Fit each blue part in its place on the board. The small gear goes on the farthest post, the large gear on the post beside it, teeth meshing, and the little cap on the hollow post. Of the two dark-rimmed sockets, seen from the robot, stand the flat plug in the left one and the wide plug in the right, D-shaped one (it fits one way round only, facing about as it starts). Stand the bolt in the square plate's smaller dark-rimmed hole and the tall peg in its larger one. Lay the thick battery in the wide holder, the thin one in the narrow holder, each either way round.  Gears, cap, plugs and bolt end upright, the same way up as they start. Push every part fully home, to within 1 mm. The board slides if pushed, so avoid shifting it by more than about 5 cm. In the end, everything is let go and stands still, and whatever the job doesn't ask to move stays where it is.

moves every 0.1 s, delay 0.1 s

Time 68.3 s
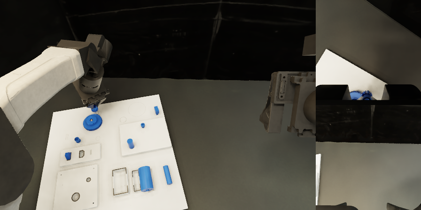C553 R558583300503568573600500495073 L441623342460586532577514562013

L501508499
L501508499
L501508499
L501508499
L501508499
L501507499
L501506499
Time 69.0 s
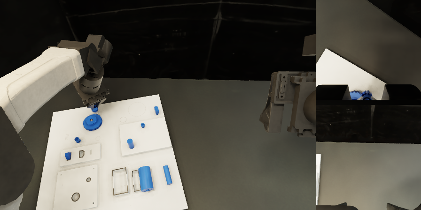C553 R558583300503568573600500495073 L441624342459586531577514562013

L500504500
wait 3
L500501500499501497490
L499502501499501494490
L499502501498501490490
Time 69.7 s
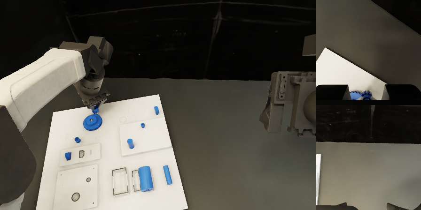C553 R558583300503568573600500495073 L441625342459586530577514562013

L499503501498501485490
L499502501498501483490
L501502501498502482490
L501502501498502487490
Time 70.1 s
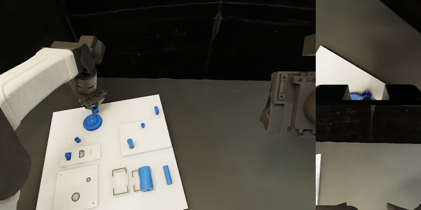C553 R558583300503568573600500495073 L440626342469591529577506564013

L502503501498502491490
L502505501498503495490
L502506501498503497490
L502505502499503497490
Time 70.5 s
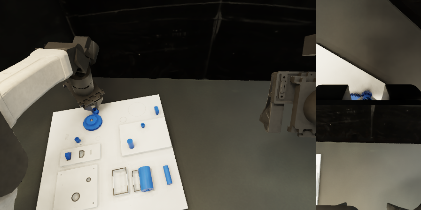C553 R558583300503568573600500495073 L440628342475593527577503564013

L501504502500502497490
L501503502500502497490
L501503501500502497490
L501503502500502497490
L501503502500502497490
L501503502500502497490
L501503502500502497490
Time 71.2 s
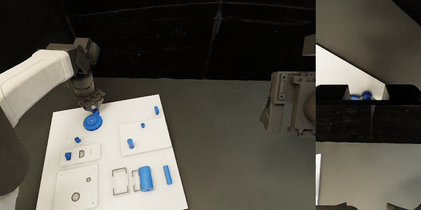C553 R558583300503568573600500495073 L440629342475593526577503563013

L501503501500502497490
L501503501
L501503501
L501503501
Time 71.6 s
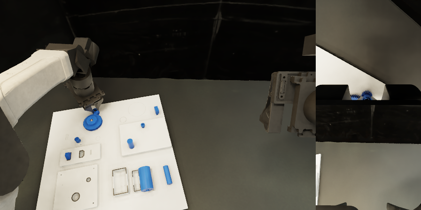C553 R558583300503568573600500495073 L440629342476593526578503562013

L501503501
L501503501
L501503501
L501503501
L501503501
L501503501
L501502501500500499518
L501500501500499499518
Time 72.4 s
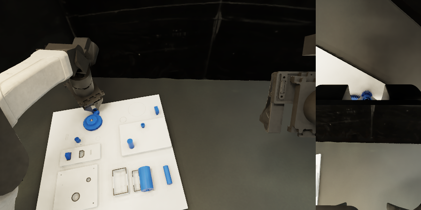C553 R558583300503568573600500495073 L440629342476593526578502562013

L501500501500499499517
hold
L500485502503499499500
L501473503505500499500
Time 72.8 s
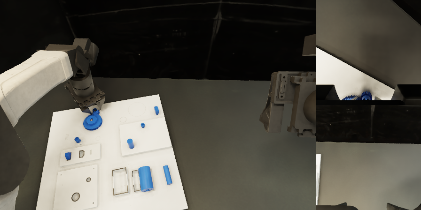C553 R558583300503568573600500495073 L440629342477594526579502562030

L501467504506500498500
L501462504507500498500
L507455503507501499500
L513449502508502499500
L528448501509506500500
L540451499509509500500
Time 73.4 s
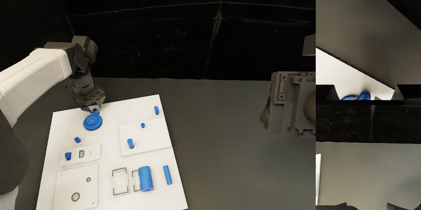C553 R558583300503568573600500495073 L440627343478593528579500562030

L539457497508509501500
L542462497508509501500
L540464497508509502500
L541464499509509502500
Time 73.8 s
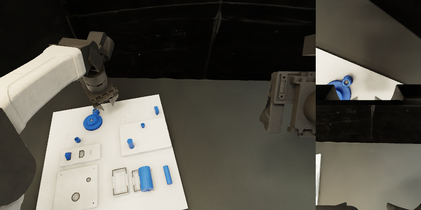C553 R558583300503568573600500495073 L453624342482593533585498553030

L543464500510509502500
L546464502512510502500
L546464504512510502500
L546465506513510502500
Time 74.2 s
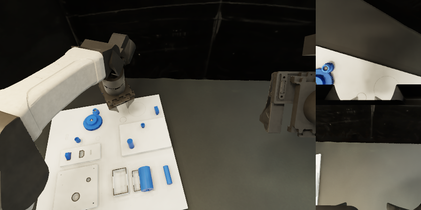C553 R558583300503568573600500495073 L467623339485592536590498543030

L546467508513510502500
L540472507512509503500
L538481506510509503500
L533489505508508504500
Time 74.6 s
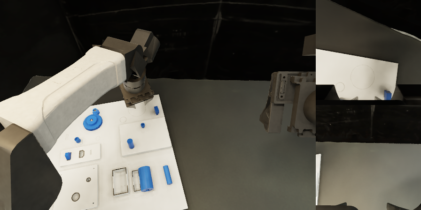C553 R558583300503568573600500495073 L481618339490589545594495533030

L527493505506506504500
L521498504505505504500
L516498504505504504500
L512498504504503504500
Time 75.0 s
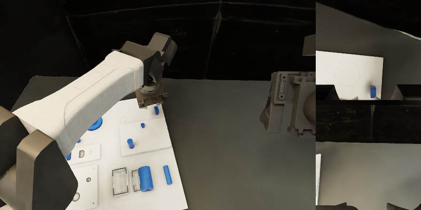C553 R558583300503568573600500495073 L490620339491588547596495526030

L511498504504503504500
L510497504504502503500
L508493504504502503500
L507492505505502503500
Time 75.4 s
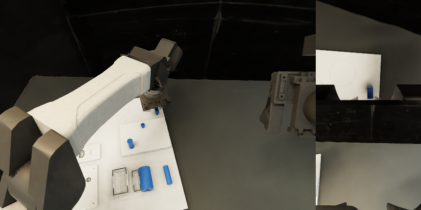C553 R558583300503568573600500495073 L492623339491588546597498525030

L505493505504501503500
L505495504503501503500
L505496503503501503500
L504493503503501503500
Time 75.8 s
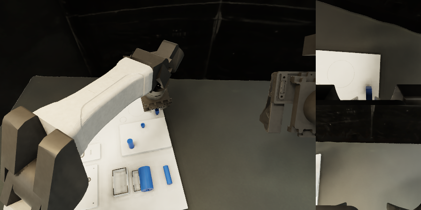C553 R558583300503568573600500495073 L492625339490588546597498524030

L504490502504501502500
L504488503504501502500
L504488503504501502500
L504488502504501502500
L504488502504501502500
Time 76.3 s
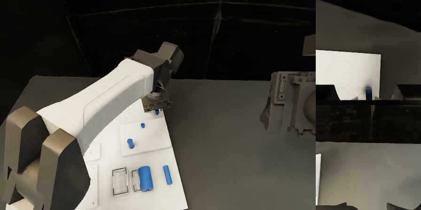C553 R558583300503568573600500495073 L492626339490588546597499524030

L504489502504501502500
L503490502503501501500
L501492502
L498494502
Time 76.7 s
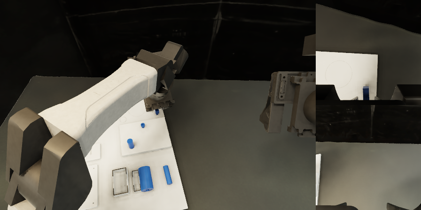C553 R558583300503568573600500495073 L494624339489587548597500523030

L498496501
L498497499
L498498499
L498498499
L498498499
L499498499
L500498499
L500498499
L499498499
L500498499
L500498499
L500498498
L499502500500498500500
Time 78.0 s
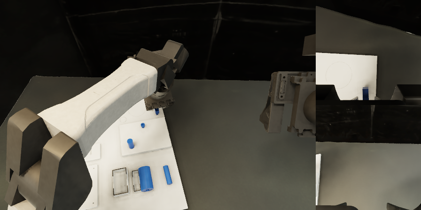C553 R558583300503568573600500495073 L494624340489586549597500523030

L498506502500496500500
L498506502500496500500
L498509503500496500500
L498512504500496500500
L497515505500495500500
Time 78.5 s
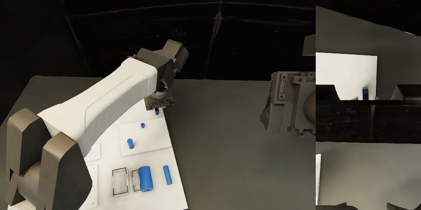C553 R558583300503568573600500495073 L494623340489586549597500523030

L497515505500496500500
L497517505500496500500
L496519506500496501500
L496519506500496501500
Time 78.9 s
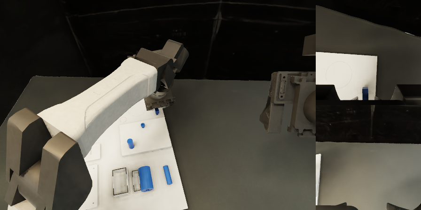C553 R558583300503568573600500495073 L494623340488586549597499524030

L497519506500497501500
L497519506499497500500
L497519506499497500500
L497519506499497500500
L497519506499497500500
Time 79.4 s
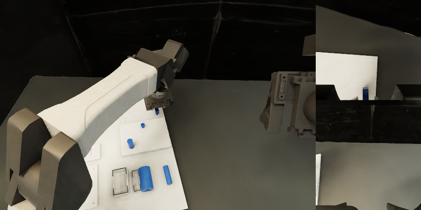C553 R558583300503568573600500495073 L494624340488586549597499525030

L498517505
L499512505
L501504503
L502499503
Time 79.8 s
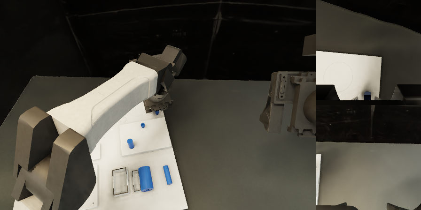C553 R558583300503568573600500495073 L493628341486587547596501527030

L501498502
hold
hold
hold
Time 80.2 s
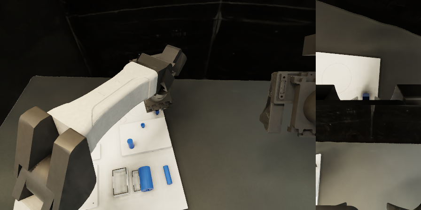C553 R558583300503568573600500495073 L493628342487587548596499527030

L500499499500500501471
L500499499500500501471
L500499499500500501485
L500499499500500500492
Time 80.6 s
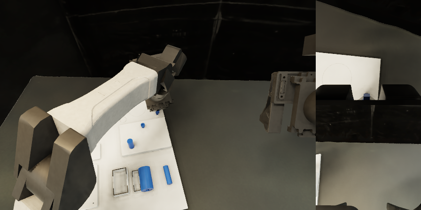C553 R558583300503568573600500495073 L493628342486587548596500527009

L501499499500500500492
L501499498500500500492
L501483500502500499492
L502467501504500498492
L497455498504501497492
L492447493504501497492
L478453481501502497492
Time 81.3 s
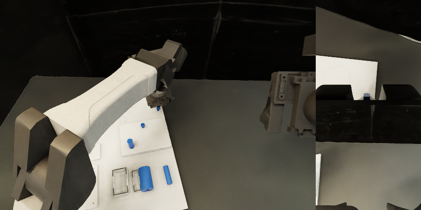C553 R558583300503568573600500495073 L494624343488585551596497528009

L467458474500502496492
L465471474499503496492
L467480478500504494492
L471487480501506493492
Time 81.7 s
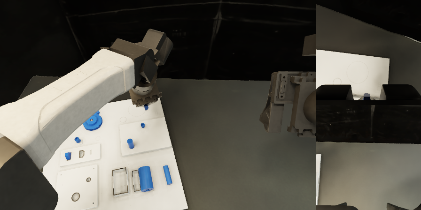C553 R558583300503568573600500495073 L483614336487586550596497529009

L471490475501507492492
L481487483502506492492
L482485485504507492492
L480486485504507491492
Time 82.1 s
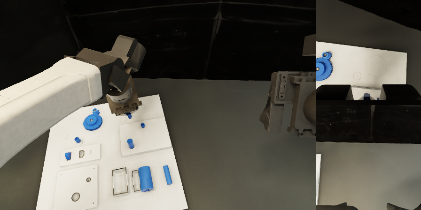C553 R558583300503568573600500495073 L472614329490587548596495529009

L473490476502508492492
L478490481502507493492
L478491483503507493492
L479493481503508493492
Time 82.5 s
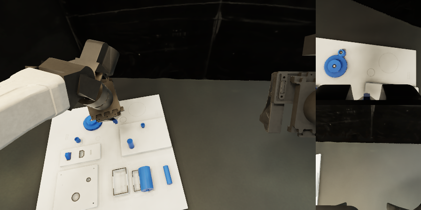C553 R558583300503568573600500495073 L462612323494587549596491527009

L473496474502508493492
L479495479502507494492
L479496481503507494492
L480498480503508494492
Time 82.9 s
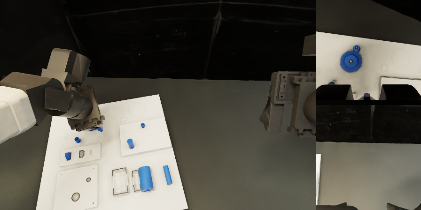C553 R558583300503568573600500495073 L452612317498587549596487526009

L474501475502508494492
L470504474502508494492
L474505477502509494492
L484505482503509495492
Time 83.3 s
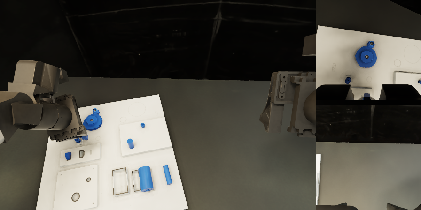C553 R558583300503568573600500495073 L441614310502588548595484525009

L493509487502509496492
L498512491502509496492
L499513492502507496492
L500509494502506497492
